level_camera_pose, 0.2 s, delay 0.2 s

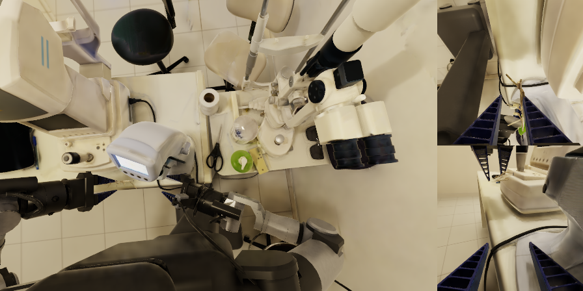R -215 710 -82, -94 21 26, 24 -12 96, 63. L -387 651 -81, 39 92 6, -6 -4 100, 32. Camera 761, -1 99 10, 100 1 0
R446678229406521526524488596063 L403663230539592506494496600032

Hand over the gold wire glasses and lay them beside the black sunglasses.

L415667232532595501505497600000
